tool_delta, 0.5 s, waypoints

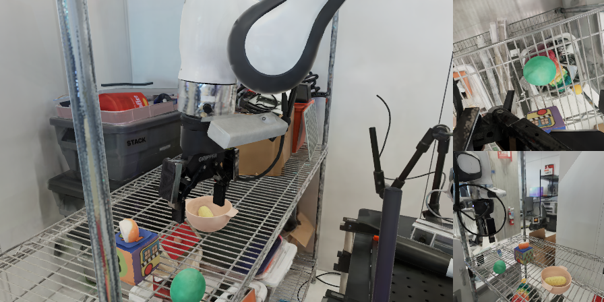R -45 278 513, -8 100 -2, -66 -7 -75, 88. Camera 469, 0 31 95, 100 0 0

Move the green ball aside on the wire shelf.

R470497631509505512500
